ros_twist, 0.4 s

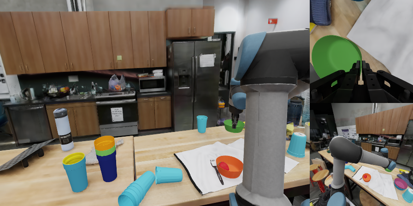R 582 -242 126, 20 -17 -97, -74 62 -26, 4. Camera -152 428 540, 93 -24 -27, -26 -96 -6

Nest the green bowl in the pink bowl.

twist: {linear: {x: -0.192, y: -0.181, z: 0.043}, angular: {x: 0.00, y: 0.00, z: 0.00}}
gripper: {position: 0.000}
